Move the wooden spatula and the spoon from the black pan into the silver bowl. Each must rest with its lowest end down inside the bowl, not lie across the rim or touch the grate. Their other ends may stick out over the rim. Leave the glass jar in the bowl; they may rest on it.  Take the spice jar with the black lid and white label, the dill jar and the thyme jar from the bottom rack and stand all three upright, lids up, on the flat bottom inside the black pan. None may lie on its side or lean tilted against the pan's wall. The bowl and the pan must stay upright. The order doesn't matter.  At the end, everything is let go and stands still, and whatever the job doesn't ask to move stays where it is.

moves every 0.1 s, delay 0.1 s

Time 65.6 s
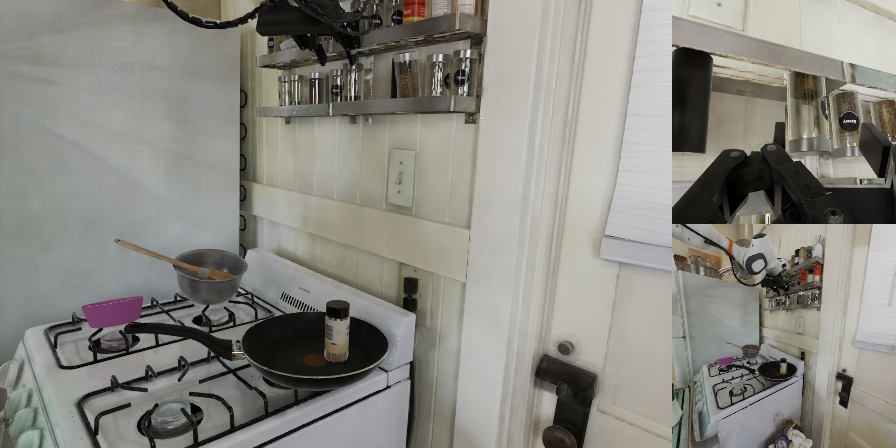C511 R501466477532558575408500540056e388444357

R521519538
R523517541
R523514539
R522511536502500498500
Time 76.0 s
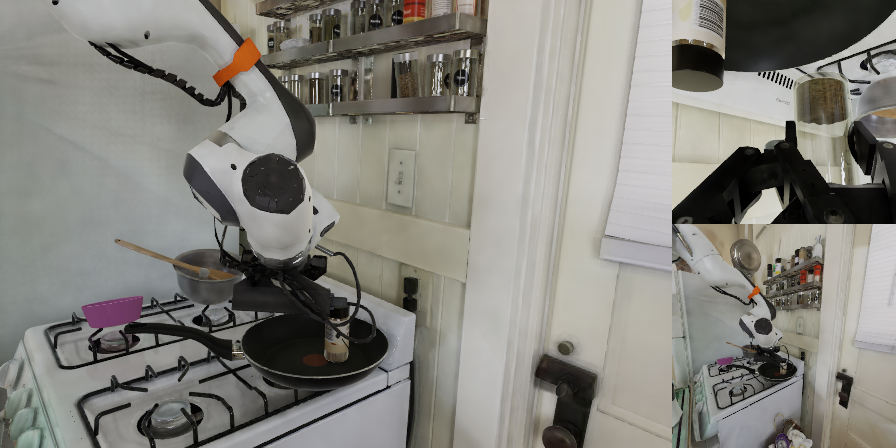C511 R480566444496557582400496498042e401446364

R516536502501501495490
R517533503501501495490
R517531504501501495490
R517529504501501495490
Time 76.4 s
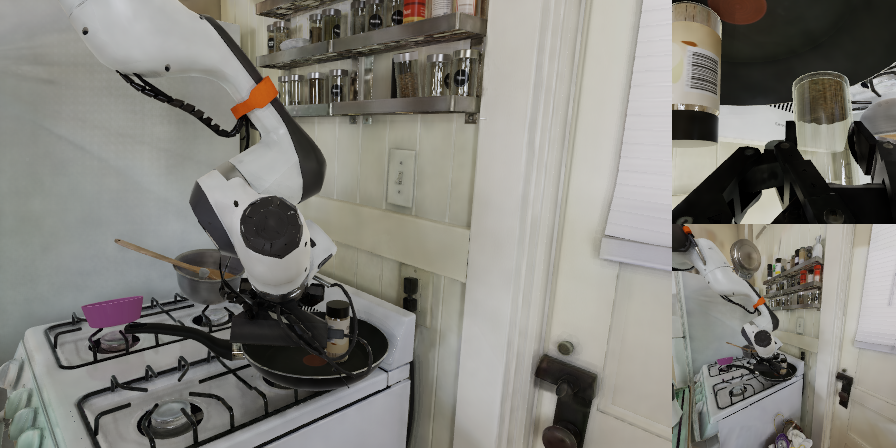C511 R480577444496557582400496498042e408449371

R517525504501501495490
R516520504501500495490
R516516504501500495490
R515512504501501495490
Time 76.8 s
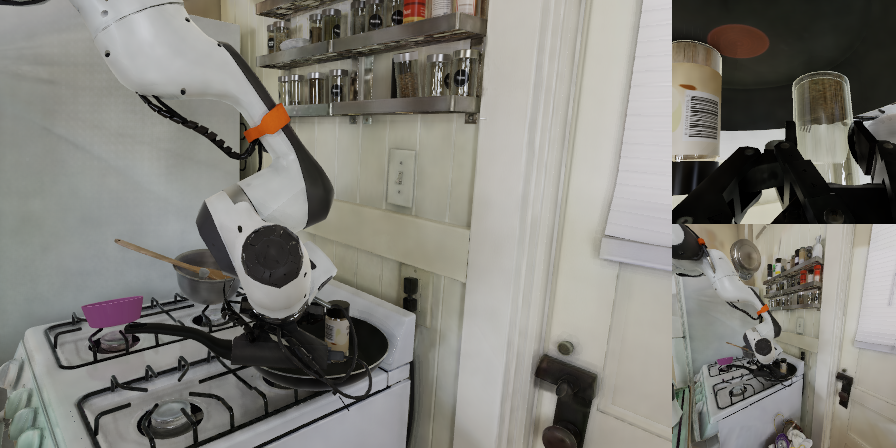C511 R480584444495557582400496497042e413452377

R515510504501501495490
R514510504501501495490
R514510504501501495490
R514510503501501495490
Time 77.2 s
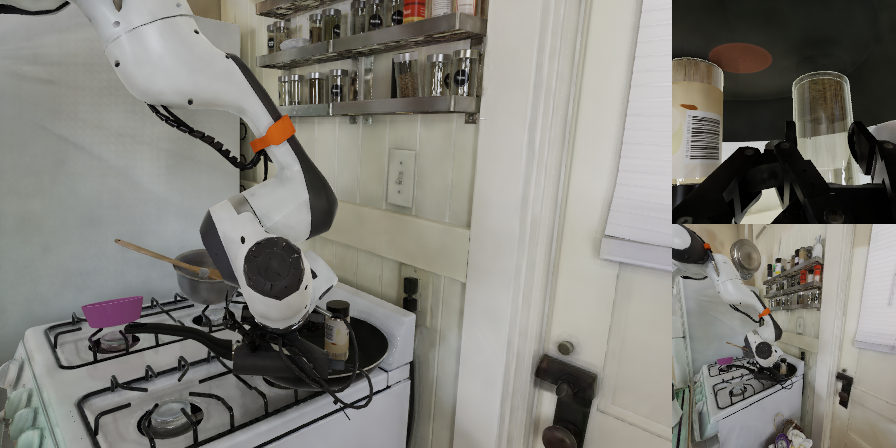C511 R481588444496557582400496498042e415453379

R513507503501501495490
R513505503501501495490
R513502504501501495490
R513500504501501495490
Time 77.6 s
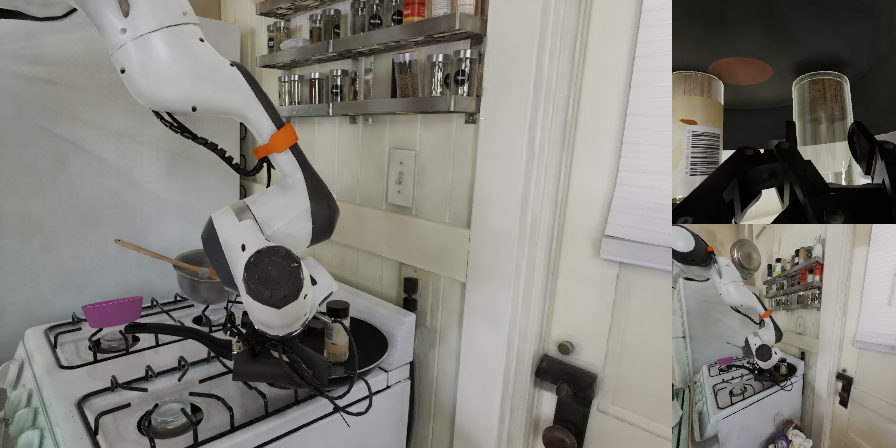C511 R481590444496557582400496498042e416454381

R513500504501501495490
R513500504501501495490
R511501502500500496490
R507502501
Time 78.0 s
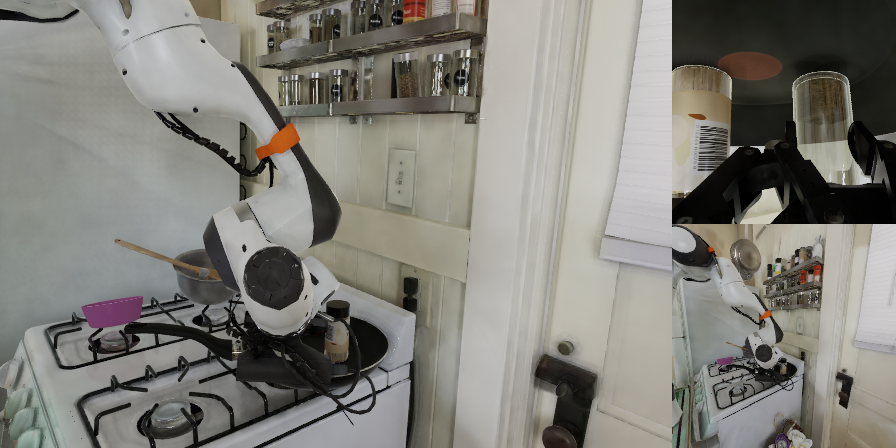C511 R483589445497556583400498498042e417455381

R504502500
hold
hold
hold
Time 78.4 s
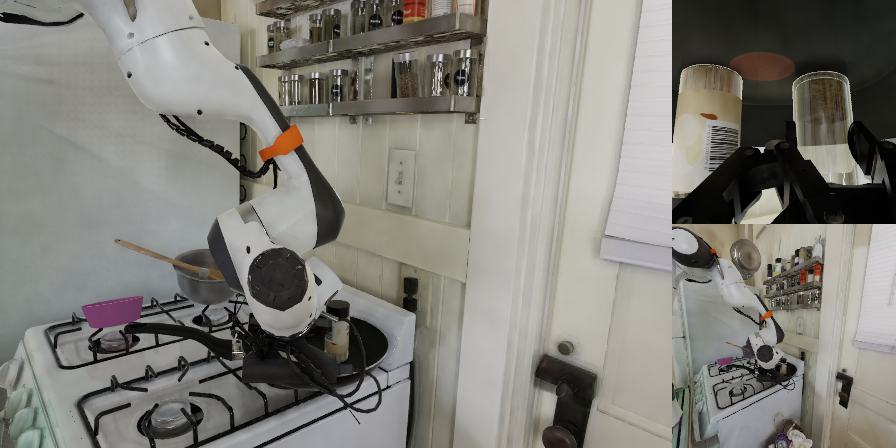C511 R484590445498557582400500498042e418455382

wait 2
R500500500
R500502500
R500502500500501500514
R500502500500501500510
R500502499500500500510
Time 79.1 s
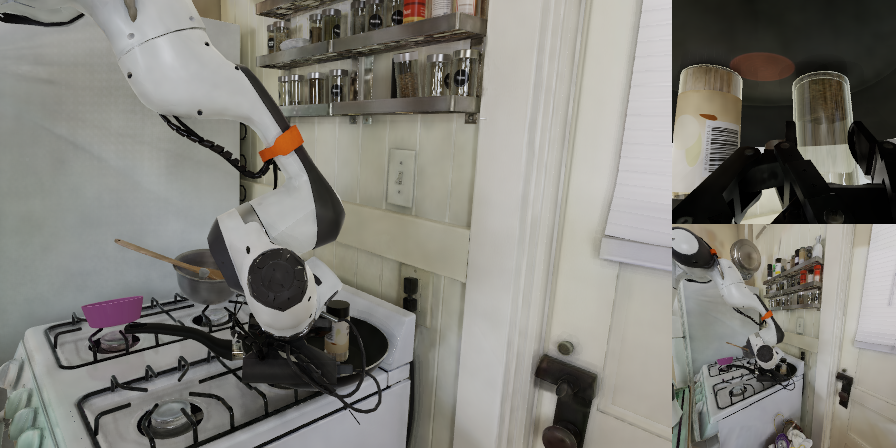C511 R484590445498556583400500498044e418455382

R499502499500500500505
R499502499
R499502499
R499502499
R499502499
R499502499
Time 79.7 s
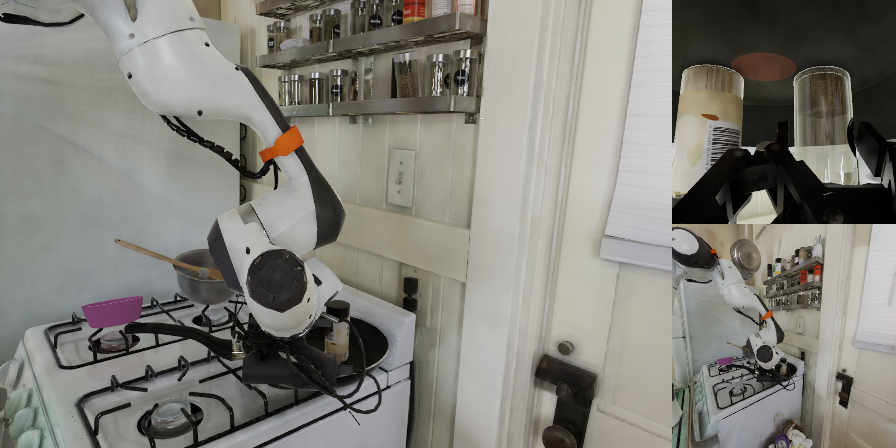C511 R484590445499556583400500498052e418455382

hold
hold
R499493493
R499487485
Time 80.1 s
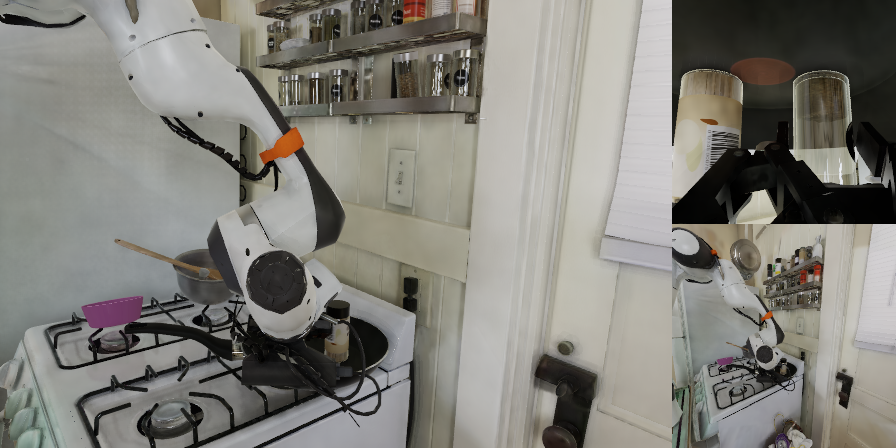C511 R484591445499557582400500498052e418456382

R499474472
R498462462
R495442461
R492427465
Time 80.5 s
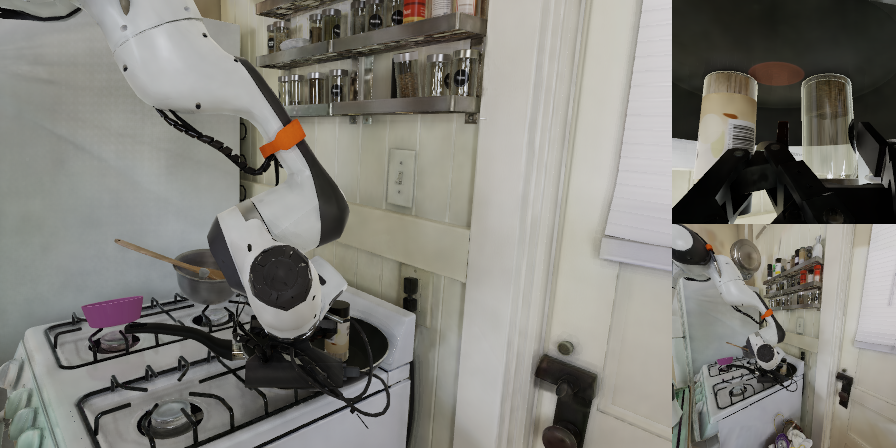C511 R487587438499558582400502498052e416454378

R492415473502502502500
R493411479502503502500
R500412485501507502500
R507415489501510502500
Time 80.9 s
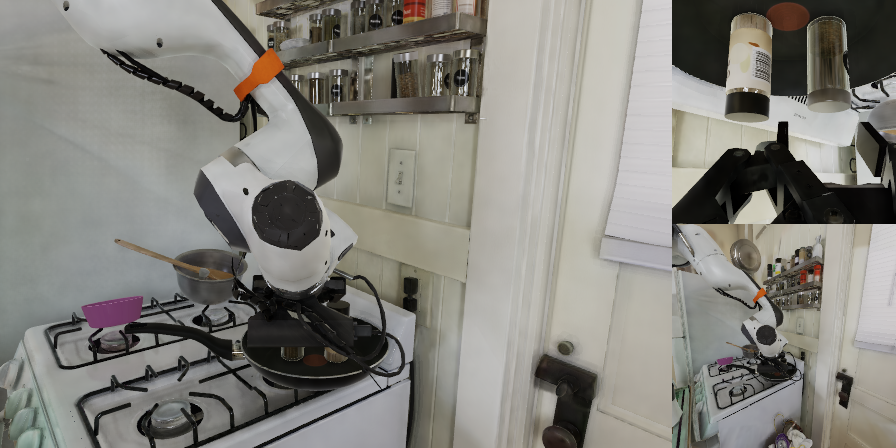C511 R489566430500556583400502498052e404447363

R515420494501513502500
R520424497501515502500
R526427500501516502500
R531428502501517502500
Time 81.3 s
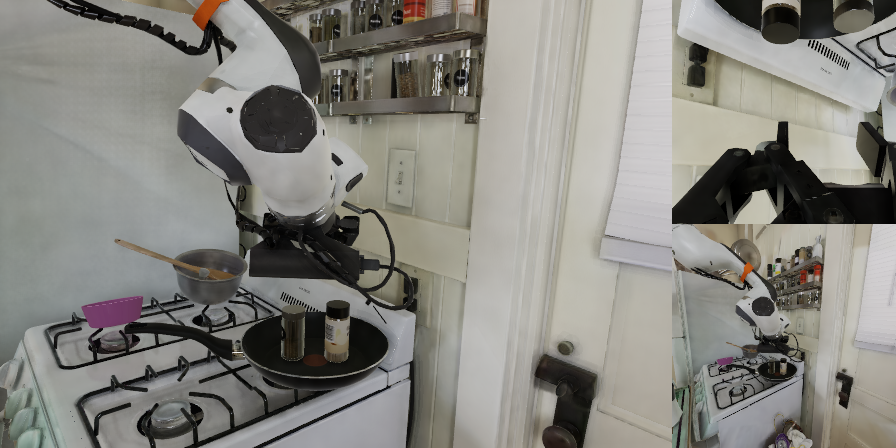C511 R496542429510554583401502511052e391445350

R534429502501517502500
R536430502501517502500
R537430502501517501500
R538430502501517501500
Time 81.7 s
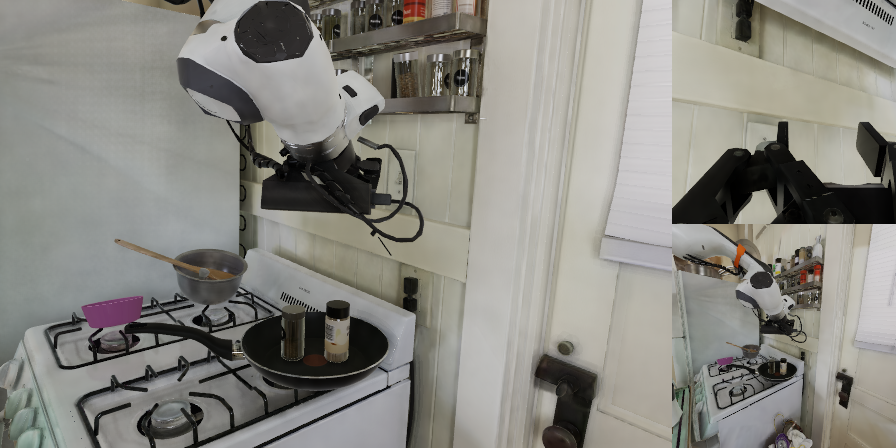C511 R506521431524552582404502527052e385445346

R538430502501517502500
R539430502501517502500
R540430502501517502500
R541430503501518502500
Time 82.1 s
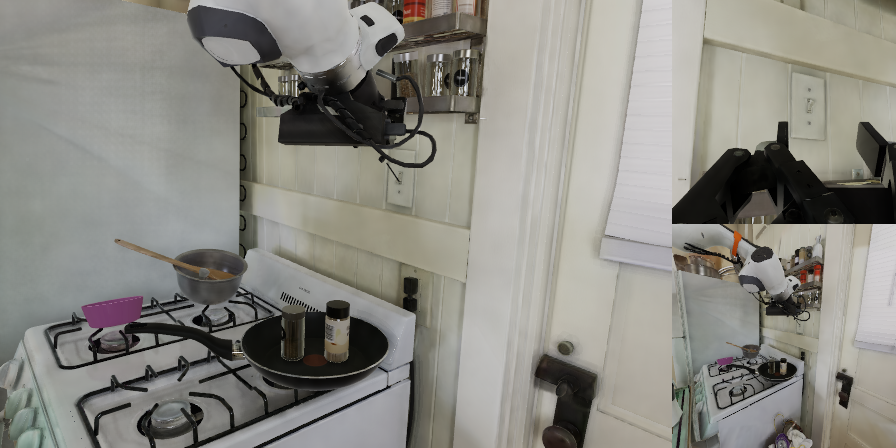C511 R517500432537550578409502542052e383445347

R543432504501518502500
R546433505501518502500
R548434505502518501500
R550434505502519501500
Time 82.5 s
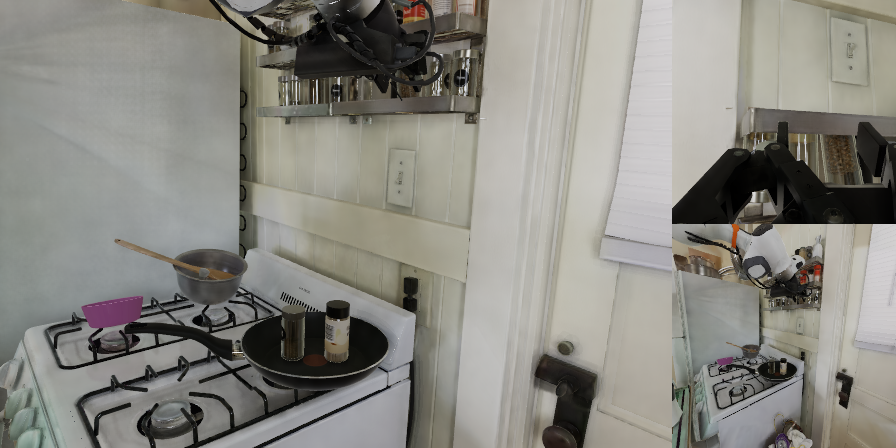C511 R527478432549549572417502556052e384444350

R538454504501514501500
R526474504501509502500
R517490502500505502500
R512496499500504502500
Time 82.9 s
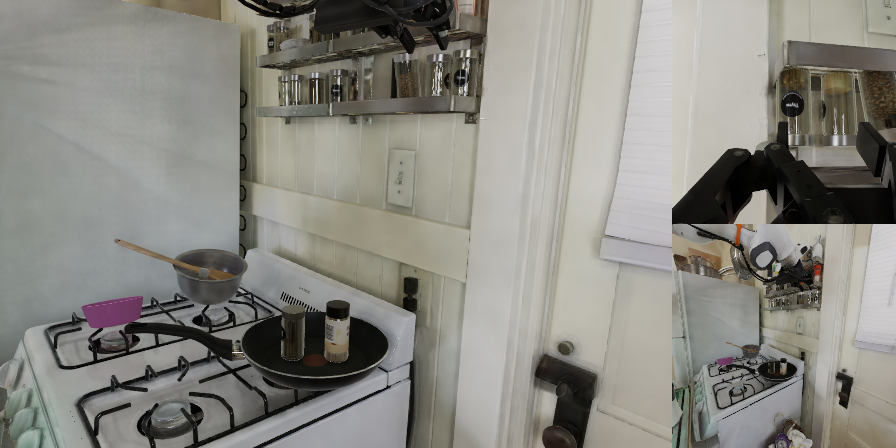C511 R536465434557548567423501564052e388444355

R508497499500503501500
R506496499500503501500
R504496500
R503498500
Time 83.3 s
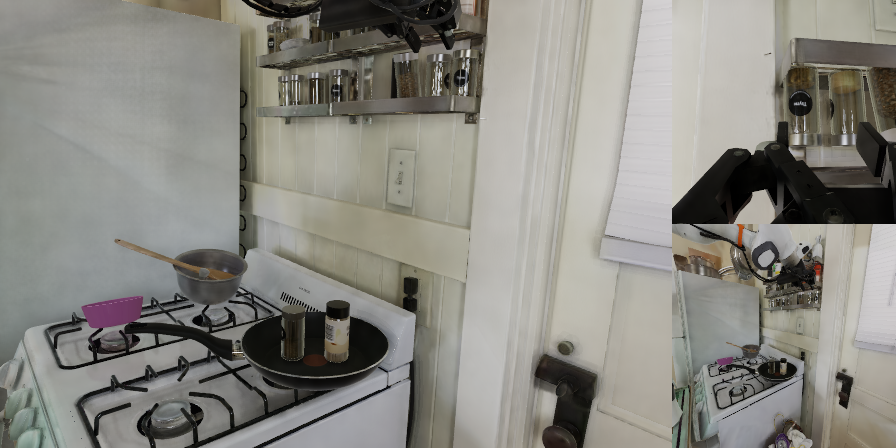C511 R538464433558549566425500566052e389444355

R502499500
hold
hold
hold
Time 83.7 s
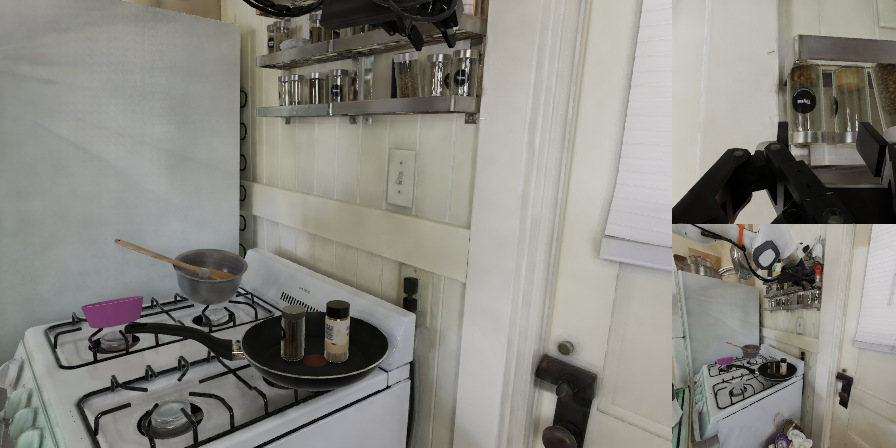C511 R538464433558549565426500567052e390444356

hold
R505505506
R511510512
R520516520
R527521527
R530522531
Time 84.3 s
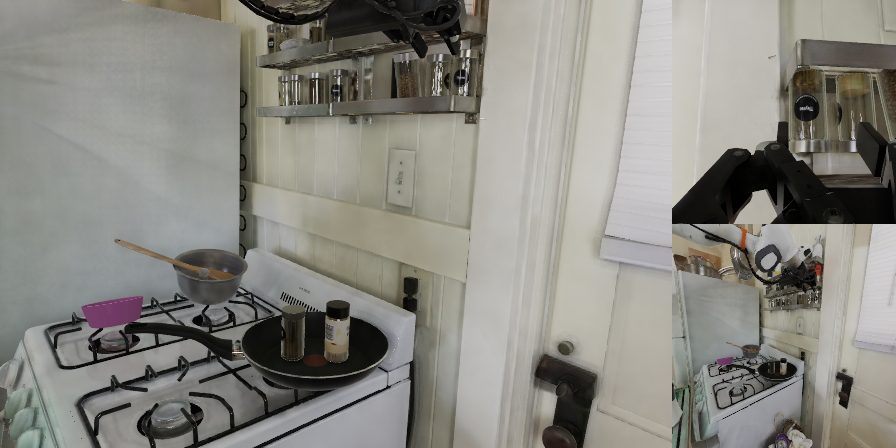C511 R541467436559550564426500567052e393444358

R531521532
R529517530
R526514527501498498500
R521509522501498497500
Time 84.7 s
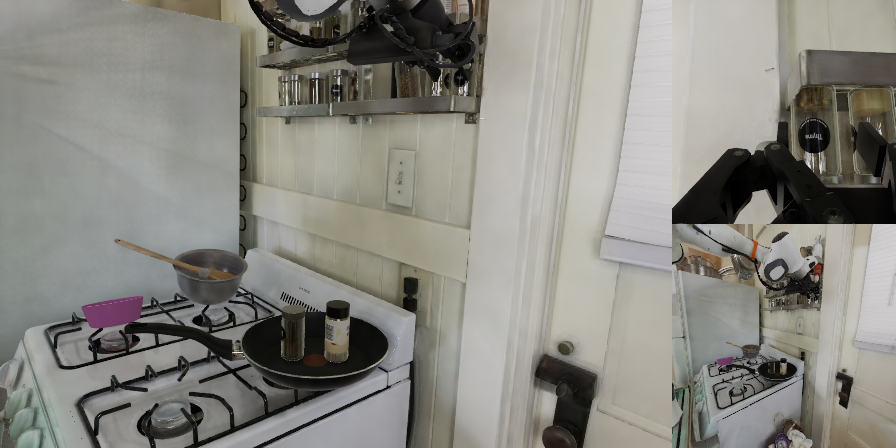C511 R549475444558551564427499568052e401446365

R517506518501498497500
R511501512501498497500
R506498508501498497500
R503496505501498497500
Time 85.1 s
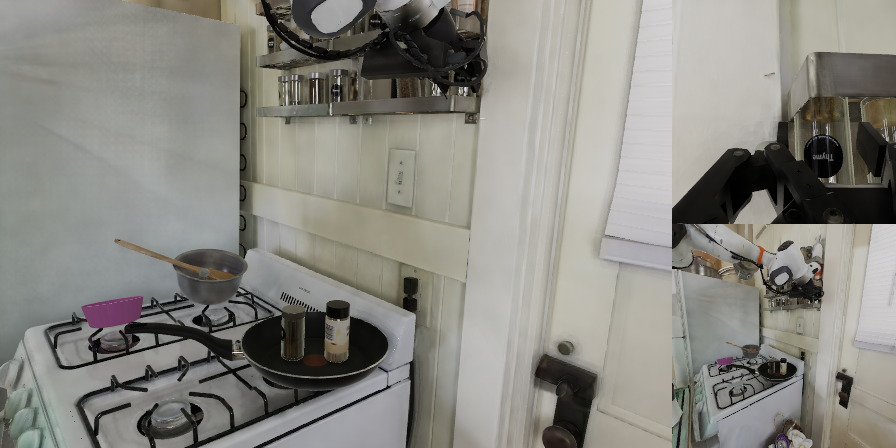C511 R554478449558550564427499568052e407448369

R500495503501498497500
R499496503500498498500
R499497502
R500498504500498498494
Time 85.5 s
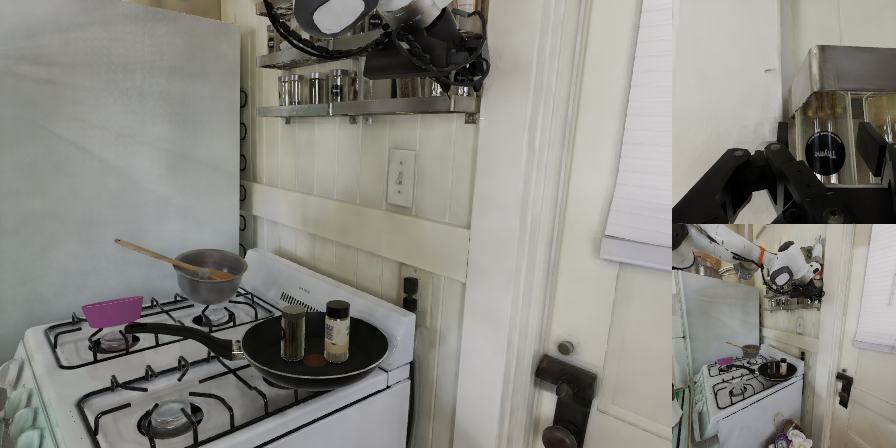C511 R554478449559549564426499568052e407448369

R500499504500499499494
R502499505500499499495
R503499507
R503500505
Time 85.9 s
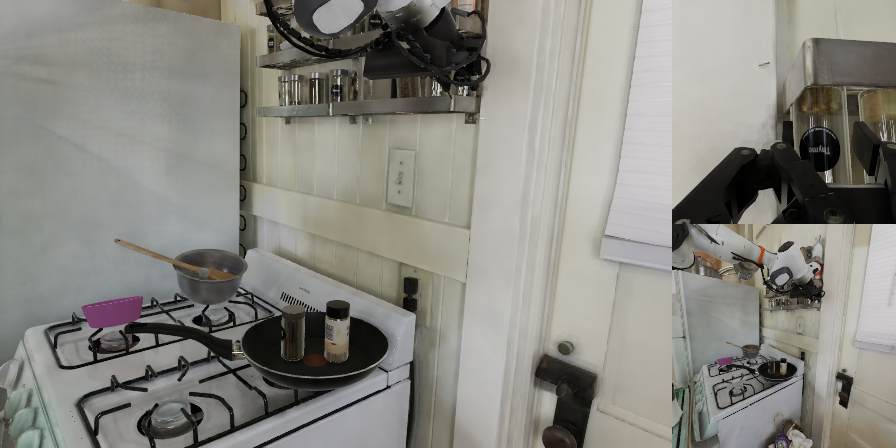C511 R554477451558549565425500567046e407448370

R503500504
R502500501
hold
R501500500500500500460
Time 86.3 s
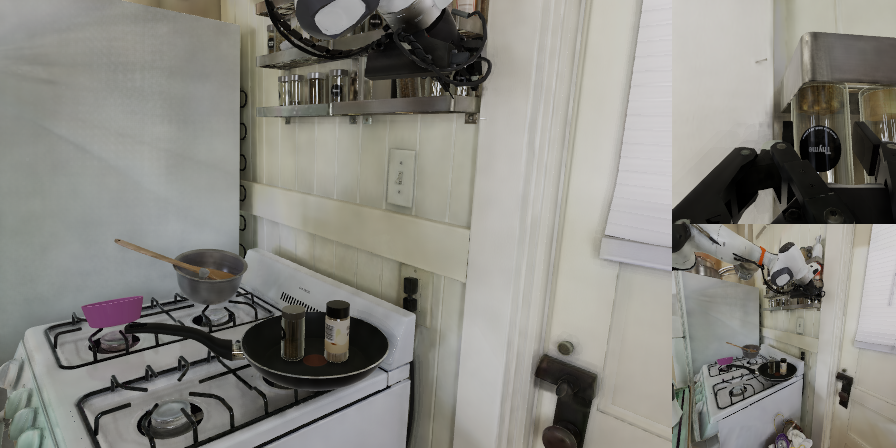C511 R554477452558549565425500566046e408449370

R501500500500500500460
R501500500500500500460
R501500500500500500460
R501500500500500500460
